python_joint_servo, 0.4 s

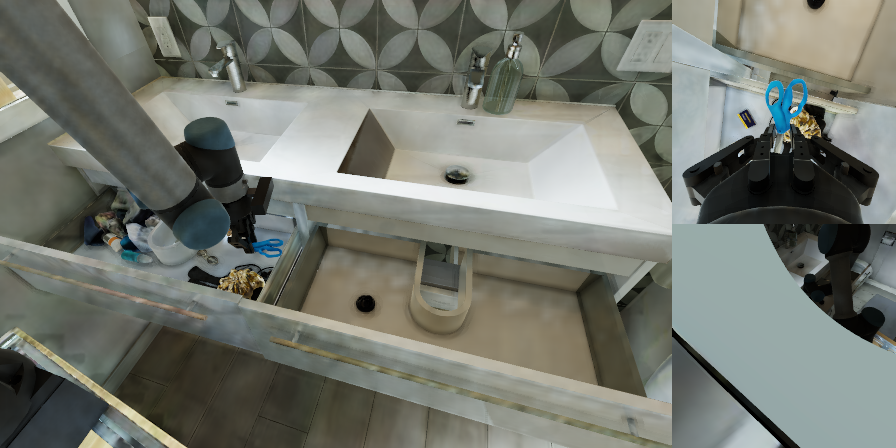R joints -211 -52 129 -168 -90 44, 452 -119 -118, 0 0 -100, -97 -25 0, 23. Camera 28 -505 445, 66 26 -70, 30 -95 -6
arm.servo_j([-3.691, -0.908, 2.259, -2.926, -1.572, 0.764])
arm.gripper.move(0.023)

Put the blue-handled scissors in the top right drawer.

arm.servo_j([-3.952, -0.909, 2.244, -2.910, -1.572, 0.503])
arm.gripper.move(0.000)
